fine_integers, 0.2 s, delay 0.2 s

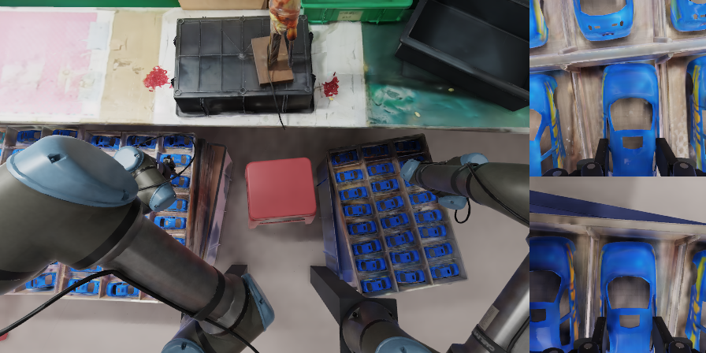R 491 -614 -348, 0 0 -100, -96 -27 0, 41. L 448 435 -189, -1 0 -100, 99 -11 0, 42. Camera 292 58 758, 18 2 -98, 1 -100 -2
49146,-61407,-34762,24959,-19019,50,4075,44847,43505,-18930,-23353,-21006,100,4248

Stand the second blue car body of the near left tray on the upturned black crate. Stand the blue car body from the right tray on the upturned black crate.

48916,-61427,-28938,24957,-19027,41,91,45003,43542,-12960,-23428,-20919,77,245
